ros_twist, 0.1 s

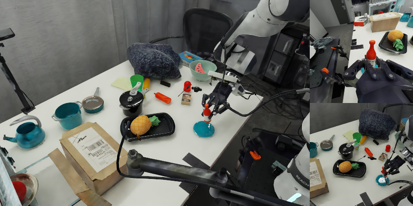R 407 -87 98, -2 87 -50, 99 -4 -12, 32. Camera 109 588 747, 52 -57 -64, -74 -67 0

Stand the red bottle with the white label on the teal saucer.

twist: {linear: {x: -0.003, y: -0.003, z: -0.073}, angular: {x: 0.37, y: -0.08, z: 0.05}}
gripper: {position: 0.000}
